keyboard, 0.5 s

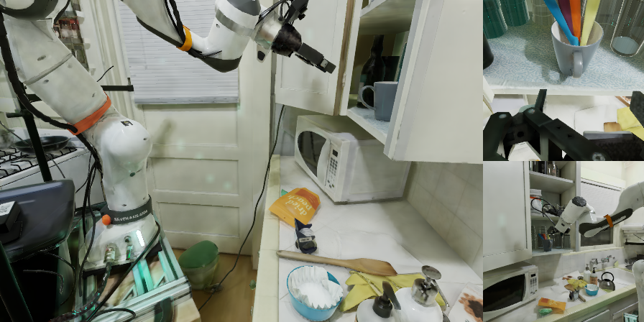R 243 17 702, 85 51 -14, -15 -1 -99, 88. Camera 512, 0 37 93, 100 1 0

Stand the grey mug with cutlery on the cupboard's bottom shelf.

esc
